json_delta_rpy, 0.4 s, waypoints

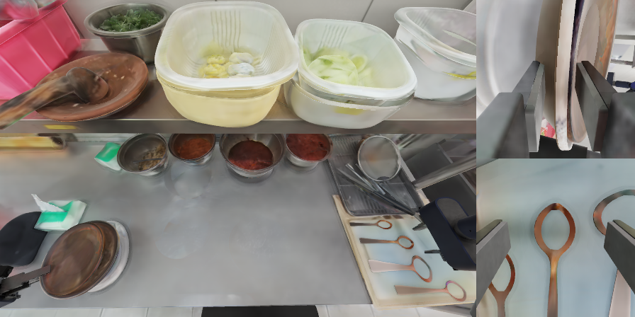R 370 -468 84, 0 -31 -95, -100 1 0, 58. L 294 628 110, 44 -84 -31, 16 -27 95, 19. Camera 299 115 665, 54 -1 -84, -1 -100 1

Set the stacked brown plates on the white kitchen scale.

{"right": {"position": {"x": -0.2, "y": -0.1, "z": -0.3}, "rotation": {"roll": 0.0, "pitch": -0.3, "yaw": 0.2}}, "left": {"position": {"x": -1.8, "y": 1.8, "z": -1.5}, "rotation": {"roll": 0.0, "pitch": 0.0, "yaw": 0.1}, "grip": 0.00}}
